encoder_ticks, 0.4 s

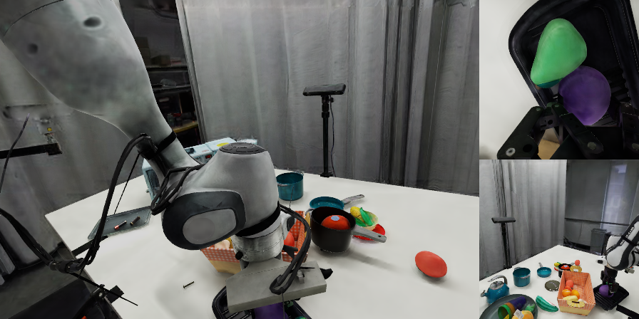R joints -39 21 6 -140 -5 163 -76, 407 -257 41, 1 0 -100, -73 68 -1, 59. Camera 174 -476 471, 67 67 -31, 66 -73 -15
1603,2292,2117,453,1996,3898,1185,59

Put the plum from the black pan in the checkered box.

1581,2137,2146,435,2039,3762,1154,19
